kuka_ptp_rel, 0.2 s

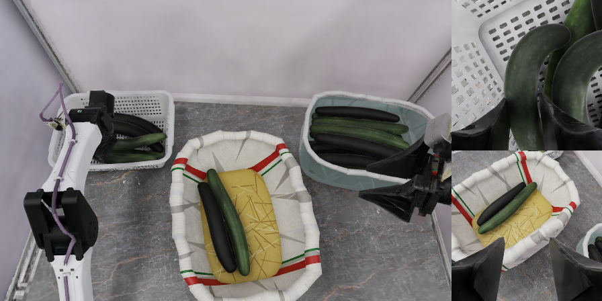R joints -15 85 115 -88 -68 -54, 280 -225 414, 42 85 -31, 89 -45 -3, 50. L joints 2 142 130 -64 -31 -63, 517 387 62, 18 51 -84, 94 -35 -2, 30. Camera 70 20 888, 49 -1 -87, 0 -100 1

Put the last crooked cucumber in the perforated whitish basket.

R: GRIP(50.6)
L: PTP_REL {A1 -0.12, A2 0.18, A3 0.27, A4 0.04, A5 -0.19, A6 -0.01}
L: GRIP(43.2)
